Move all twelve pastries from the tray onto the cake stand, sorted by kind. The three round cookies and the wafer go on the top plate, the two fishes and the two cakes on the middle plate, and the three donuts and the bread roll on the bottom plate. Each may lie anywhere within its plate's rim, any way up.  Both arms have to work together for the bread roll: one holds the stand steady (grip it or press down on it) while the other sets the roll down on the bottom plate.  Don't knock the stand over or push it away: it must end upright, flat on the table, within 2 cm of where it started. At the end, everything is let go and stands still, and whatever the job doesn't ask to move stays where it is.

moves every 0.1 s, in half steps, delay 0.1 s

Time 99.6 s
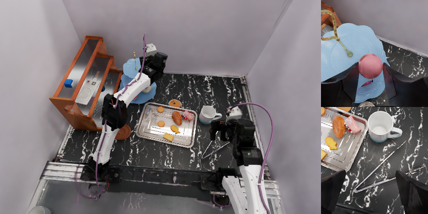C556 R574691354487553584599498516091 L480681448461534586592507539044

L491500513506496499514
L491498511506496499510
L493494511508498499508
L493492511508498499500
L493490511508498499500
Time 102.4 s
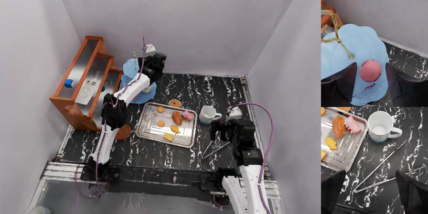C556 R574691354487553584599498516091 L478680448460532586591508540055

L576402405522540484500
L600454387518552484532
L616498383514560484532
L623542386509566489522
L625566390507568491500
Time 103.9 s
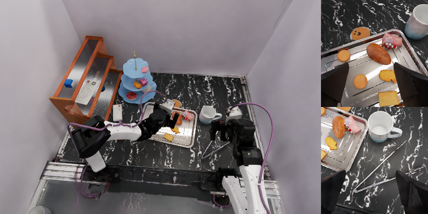C556 R574691354487553584599498516091 L518711381553534578582505443086

L550560442496522502500
L543548451496518502500
L531530471498512498500
L522522482498508498500
L517518490498506498500
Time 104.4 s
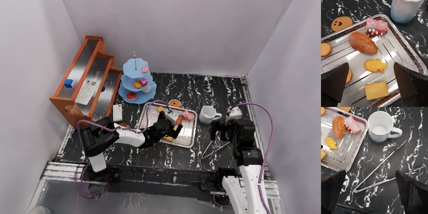C556 R574691354487553584599498516091 L523718374558537573577506436086

L517514492498506498500
L517514492498506498500
L517514492498506498500
L515512492498506498500
L513506493
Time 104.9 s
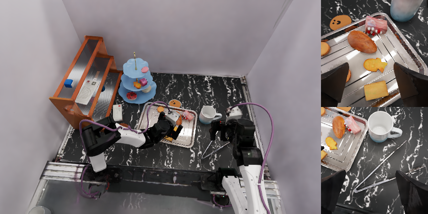C556 R574691354487553584599498516091 L523720374558538573576507436086

L512498495
L508496497
L506498499
hold
hold
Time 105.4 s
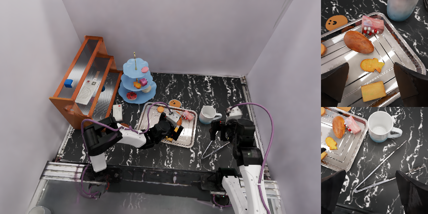C556 R574691354487553584599498516091 L525720373560537571575506434086

hold
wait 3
L509506509503498494500
L520514518507496487500
L522538522505496489500
L518554522503496492500
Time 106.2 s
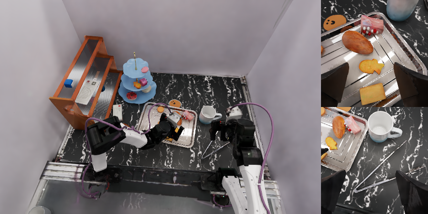C556 R574691354487553584599498516091 L526723374560536571575505434086

L512546521503496494500
L510534519503498494500
L510518517503498494500
L510508517503498494500
L508504517502498496500
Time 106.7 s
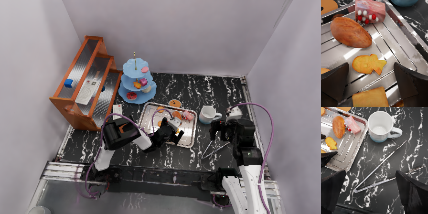C556 R574691354487553584599498516091 L527736374559538571575506434086

L504504516
L500504514
L497502512
L497502510500498502495
L495502509500496502495
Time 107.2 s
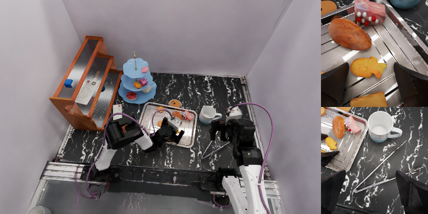C556 R574691354487553584599498516091 L528737375560536571575505434085

L495502509500496502490
L495504509500498502490
L495502509500498502490
L497502506500498502490
L496502504498498502490
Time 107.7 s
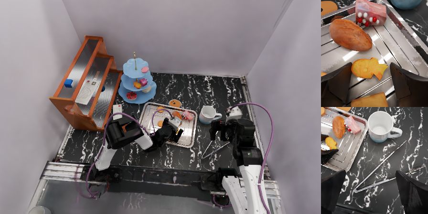C556 R574691354487553584599498516091 L528737376559536572576504435069

L498502500498500502490
L498504500500500502490
L498504498500500502495
L498502498500500502495
L494490497498500504495
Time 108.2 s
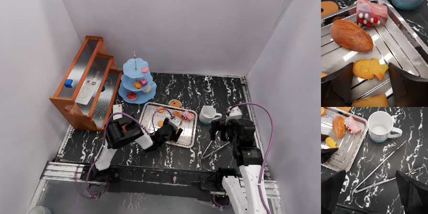C556 R574691354487553584599498516091 L528737376559536572576504435065

L489476495497500508505
L487454493495500509500
L487432493497500508500
L500416500502500498500
L513410507505500491500
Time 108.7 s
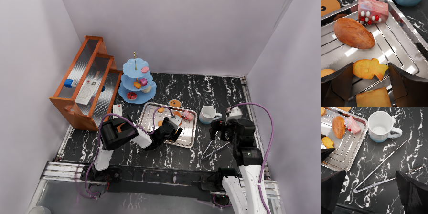C556 R574691354487553584599498516091 L527733375557541571576507435065

L511436507505500491500
L506460503503500494500
L502472502504500496500
L502472502503500494500
L504470504503500494500
